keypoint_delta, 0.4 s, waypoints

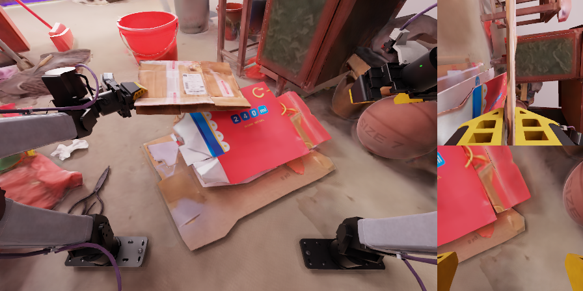R 377 248 350, 2 89 45, 100 -2 -1, 93. L -233 310 474, 68 13 72, 19 -98 0, 4. Camera 566, 0 77 64, 100 0 0

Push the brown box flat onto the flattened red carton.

R500500500 L549494477506496492506486496
